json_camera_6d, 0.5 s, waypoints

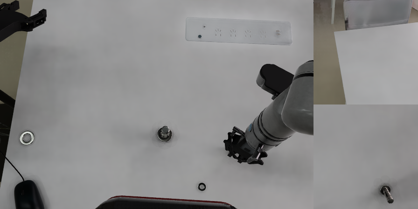R 178 112 707, -7 38 92, 85 51 -15, 18. L -293 -214 728, 26 -58 77, 95 31 -9, 62. Camera 801, 0 -28 -96
{"right": {"position": [0.178, 0.112, 0.707], "rotation": [0.529, -0.769, 0.359, 0.846, 0.511, -0.152], "gripper": 0.018}, "left": {"position": [-0.293, -0.214, 0.728], "rotation": [0.187, -0.755, -0.629, 0.946, 0.310, -0.090], "gripper": 0.062}}

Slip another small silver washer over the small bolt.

{"right": {"position": [0.189, 0.097, 0.714], "rotation": [0.533, -0.766, 0.359, 0.843, 0.516, -0.153], "gripper": 0.013}, "left": {"position": [-0.293, -0.214, 0.728], "rotation": [0.187, -0.755, -0.629, 0.946, 0.310, -0.090], "gripper": 0.062}}
